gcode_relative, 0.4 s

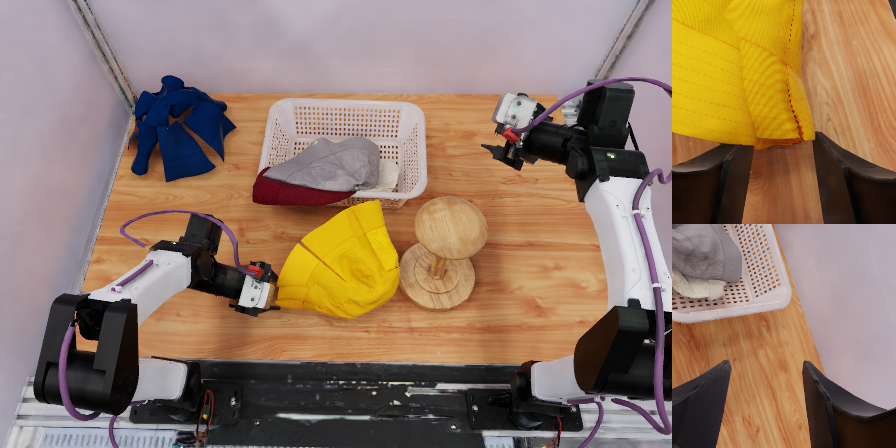R 404 -234 297, 60 73 -33, 73 -33 60, 54. L 193 147 61, -4 -87 -49, -93 22 -31, 43. Camera -170 13 951, 51 3 -86, 2 -100 -2

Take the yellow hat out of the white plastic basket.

T1 G91 G1 X0.0 Y0.0 Z0.0 A0.0 B0.0 C0.0 S54.1
T2 G91 G1 X-8.3 Y0.9 Z-5.3 A5.4 B3.8 C0.3 S0.0
